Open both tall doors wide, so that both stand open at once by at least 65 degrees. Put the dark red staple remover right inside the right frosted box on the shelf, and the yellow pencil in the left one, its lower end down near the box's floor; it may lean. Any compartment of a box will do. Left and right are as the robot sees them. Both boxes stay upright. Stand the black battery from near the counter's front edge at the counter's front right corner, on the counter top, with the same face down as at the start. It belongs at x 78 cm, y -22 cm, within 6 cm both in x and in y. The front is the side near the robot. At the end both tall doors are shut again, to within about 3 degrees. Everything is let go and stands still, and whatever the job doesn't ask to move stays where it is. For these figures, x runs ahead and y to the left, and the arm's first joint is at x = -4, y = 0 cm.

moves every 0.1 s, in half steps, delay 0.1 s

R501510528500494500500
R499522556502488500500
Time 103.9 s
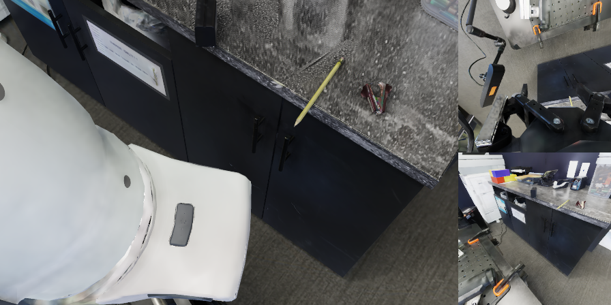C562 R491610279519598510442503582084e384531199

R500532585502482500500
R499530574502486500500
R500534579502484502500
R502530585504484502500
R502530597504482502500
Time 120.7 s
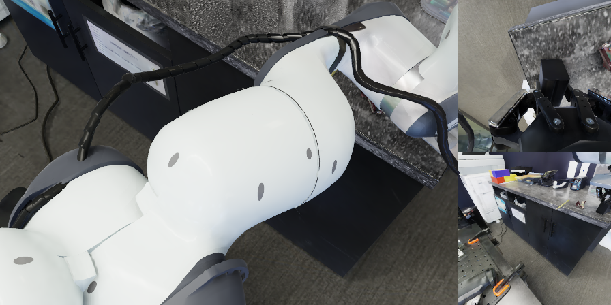C562 R594675361527594522436500577040e480597277

hold
hold
R498502500500500500529
R498502500500500500529
R498502500500500500529
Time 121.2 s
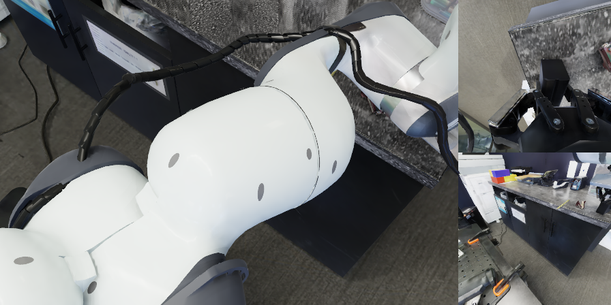C562 R594676361527594522435500576046e480597277

R498502500500500500522
R498500500500500500510
hold
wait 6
R493456491
R484416484
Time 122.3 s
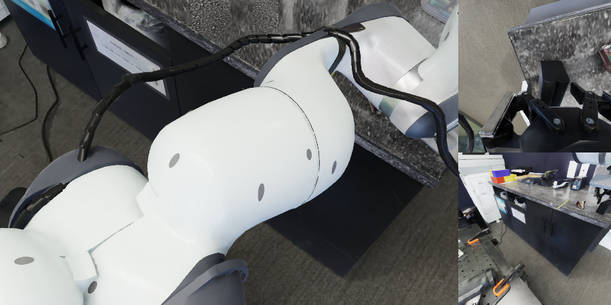C562 R594676361527594522435500576068e479594277

R466402482
R446400483500496502500
R418436492500492502500
R399474500500488502500
R407502499500490502500
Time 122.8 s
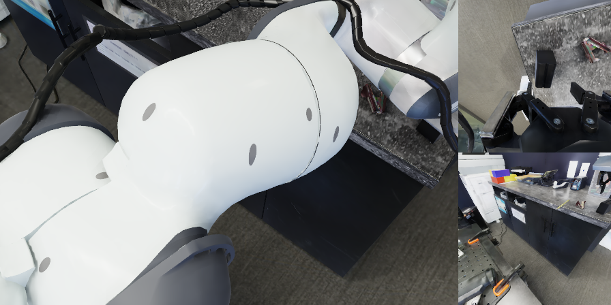C562 R587661362528593525433500574068e475577276

R405516501500490500500
R407518503500488498500
R409514505500488498500
R404512508500486498500
R404508510502486496500
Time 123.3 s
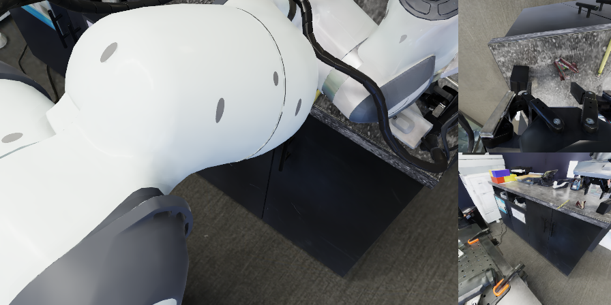C562 R570666366526592528427499568068e469565277

R406504509502486496500
R406506509502486496500
R408504507502486496500
R416504508502486496500
R439498501500490496500
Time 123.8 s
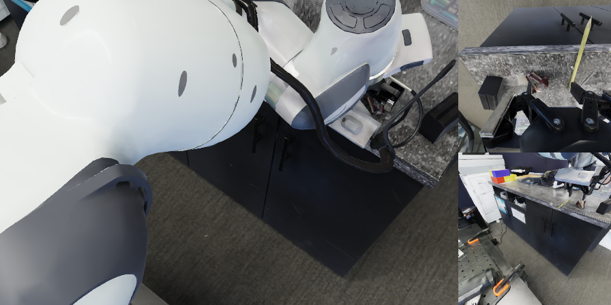C562 R552670371524591533421499561068e464559277

R452496500500492496500
R462494499500494496500
R466494502500494496500
R469494502
R474494501500496498500
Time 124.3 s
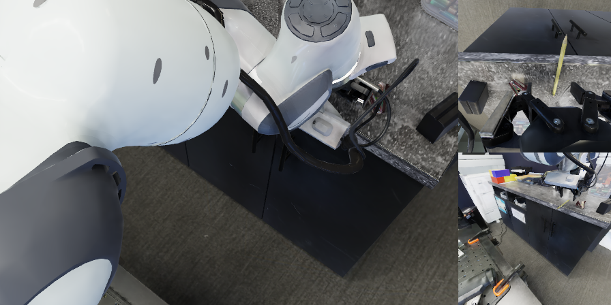C562 R543672373524591535418499557068e461556277

R480492500
R484490500500496498500
R488490499
R488490501500496496500
R488490501
